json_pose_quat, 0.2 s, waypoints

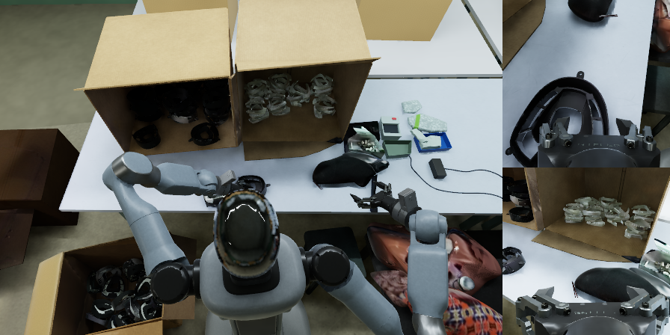R 306 -451 259, 76 30 -57, 38 -92 3, 103. L 443 -51 27, 11 -66 -74, -98 -17 0, 70. Camera -189 -1 1303, 52 -4 -85, -11 -99 -2
{"right": {"position": [0.306, -0.451, 0.259], "rotation": [0.077, -0.868, -0.180, -0.456], "gripper": 0.103}, "left": {"position": [0.443, -0.051, 0.027], "rotation": [0.230, 0.716, -0.600, 0.273], "gripper": 0.070}}

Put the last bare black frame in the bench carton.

{"left": {"position": [0.443, -0.052, 0.026], "rotation": [0.231, 0.714, -0.601, 0.273], "gripper": 0.067}}
